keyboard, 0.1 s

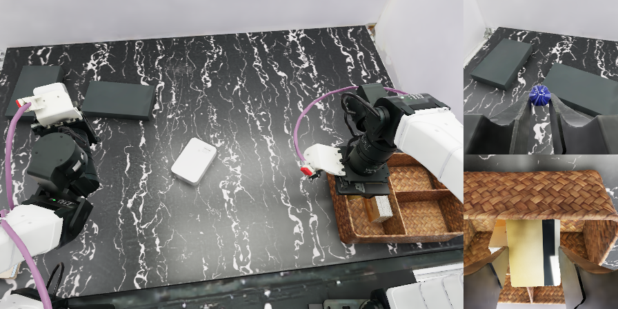R 313 617 263, 1 100 -4, -4 4 100, 54. L -291 537 365, -39 2 92, 92 1 39, 19. Camera 708, 5 89 46, 100 -6 0

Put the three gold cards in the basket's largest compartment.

R> f5 x4 L> x19
